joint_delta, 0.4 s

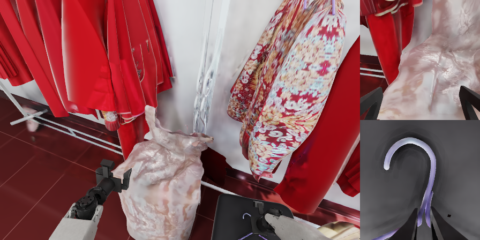R joints -9 -45 53 74 -86 -37 -27, 395 -323 486, 9 7 -99, -8 -99 -8, 14. L joints -17 23 1 -103 18 18 10, 546 303 782, 90 -22 -38, -24 -97 0, 87. Torso joints -310. Base. Camera 158 60 1476, 71 -1 -71, 0 -100 2

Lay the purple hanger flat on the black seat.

R500500500499500500500526 L500500500500500500500501 B500500500
